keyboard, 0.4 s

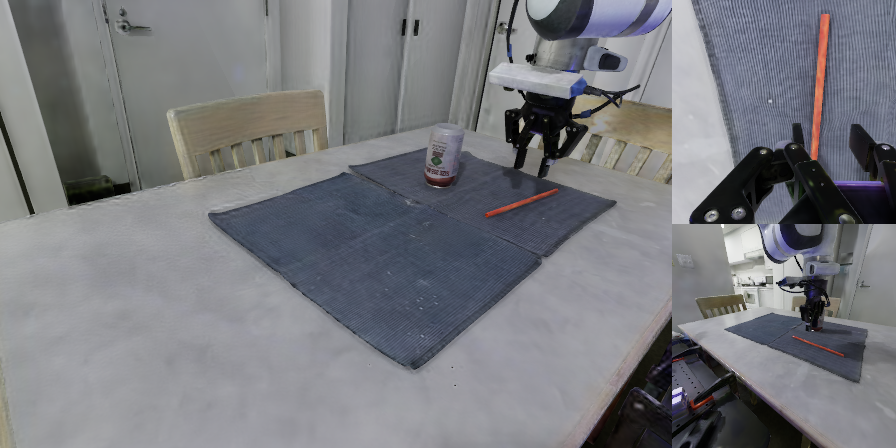R 363 247 702, 1 100 0, -57 0 82, 45. Camera 330, 2 48 88, 100 -4 0

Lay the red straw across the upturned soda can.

> d6 f25 w4
